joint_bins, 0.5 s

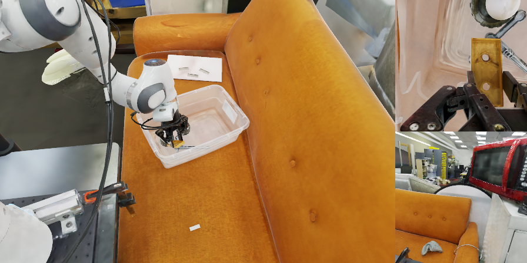R joints 77 74 -20 -95 23 157 102, 352 432 103, 12 -21 -97, 83 56 -2, 39. Camera 360 -199 984, 7 60 -79, 99 -12 0

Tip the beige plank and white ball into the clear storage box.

127 128 128 128 127 128 129 0
